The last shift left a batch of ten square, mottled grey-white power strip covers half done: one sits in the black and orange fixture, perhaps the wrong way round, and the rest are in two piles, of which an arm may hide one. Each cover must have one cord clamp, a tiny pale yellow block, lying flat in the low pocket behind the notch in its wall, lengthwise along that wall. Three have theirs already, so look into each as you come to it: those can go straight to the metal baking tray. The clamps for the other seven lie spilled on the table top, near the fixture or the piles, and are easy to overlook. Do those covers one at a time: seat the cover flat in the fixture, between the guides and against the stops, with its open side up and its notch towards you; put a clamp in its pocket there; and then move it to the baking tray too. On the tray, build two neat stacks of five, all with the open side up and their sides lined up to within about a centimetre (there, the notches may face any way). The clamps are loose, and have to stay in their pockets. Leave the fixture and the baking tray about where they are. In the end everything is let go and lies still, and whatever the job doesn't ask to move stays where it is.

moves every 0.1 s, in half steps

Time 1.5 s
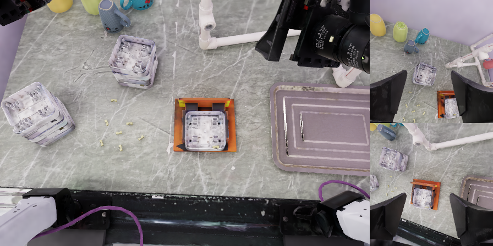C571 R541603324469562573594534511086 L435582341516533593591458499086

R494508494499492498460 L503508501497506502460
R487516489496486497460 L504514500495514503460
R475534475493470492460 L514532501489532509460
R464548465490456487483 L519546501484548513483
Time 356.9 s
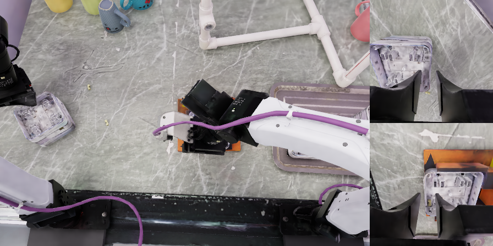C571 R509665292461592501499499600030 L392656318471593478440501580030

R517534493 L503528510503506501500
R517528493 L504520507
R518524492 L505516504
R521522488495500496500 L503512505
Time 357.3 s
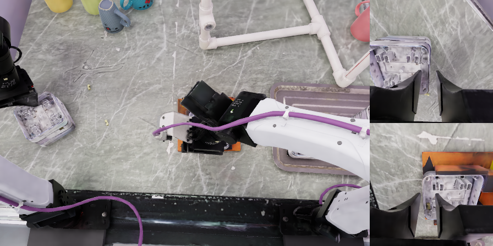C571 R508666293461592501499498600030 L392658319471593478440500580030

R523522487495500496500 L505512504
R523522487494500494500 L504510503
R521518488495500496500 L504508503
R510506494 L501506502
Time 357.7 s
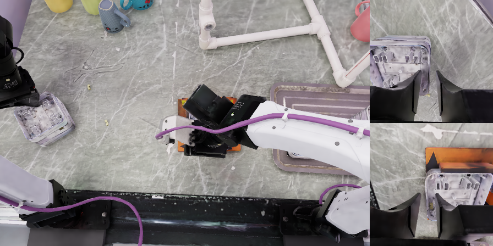C571 R510668291462593499498500600030 L393659319471593479441500581030

R505504497
hold
hold
hold
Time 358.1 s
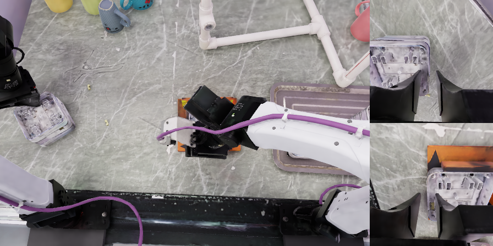C571 R510669290463593499498501600030 L393659320470593480442499581030

hold
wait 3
R500498500500500500470 L500500500499500498471
R500496500500500500470 L500500500499500498471
R500498500500500500481 L500500500499500498482
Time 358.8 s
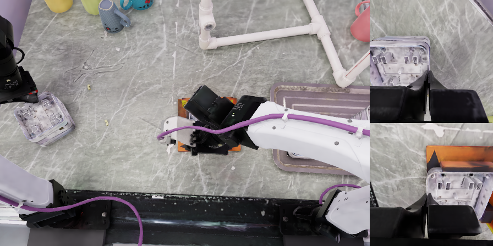C571 R510669291462593499498500600002 L393660320470593479442500581002

L500498500
R496498497 L500496500
R494498497 L500494500
R489498497 L500486500
R487498498 L502478499
R486498499 L503464498
R482498501 L504452500500502500499
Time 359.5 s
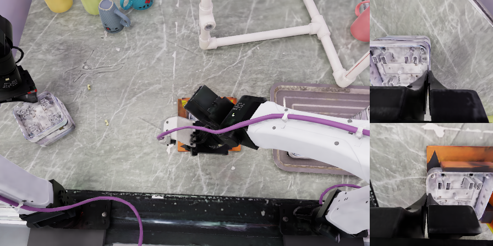C571 R510669291462593499498501600002 L393658319471593479442500582003

R481496499 L516442496500516500499
R480494497501500497499 L532436491502528499499
R481486495500502496499 L556434482502552499499
R480478493499502494499 L574430477504570500499
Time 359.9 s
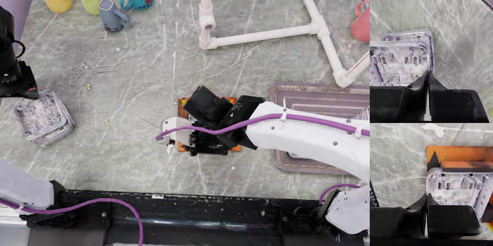C571 R510669290464593499499501600002 L398652320469593483455501589003

R480466493 L589436471504586500499
R480454493500500496499 L596448463500594500499
R481442495 L597458464499598498499
R482432496 L594464468499600498499
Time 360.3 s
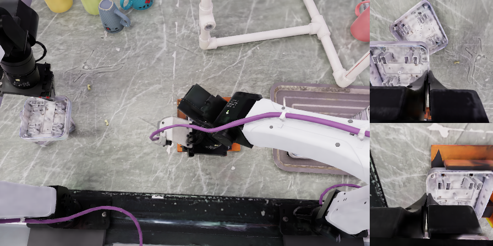C571 R510665289468595497498503600002 L414645316465594499501501600003

R492426502504510503499 L596470471499602498499
R503420505506518506499 L600474474501602497499
R530426508507540505499 L604482477502602495499
R557436512506558503499 L606486477503602494499
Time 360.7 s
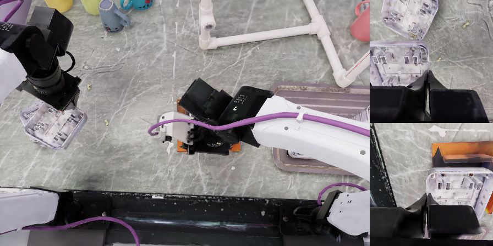C571 R511656288465594500505502600002 L429642311468594514551505586003

R588458515505582502499 L607490479502602492499
R618484514501598497499 L610490480504602491499
R633500513498608497499 L611490482504602491499
R628500516499612498499 L612492483503602489499
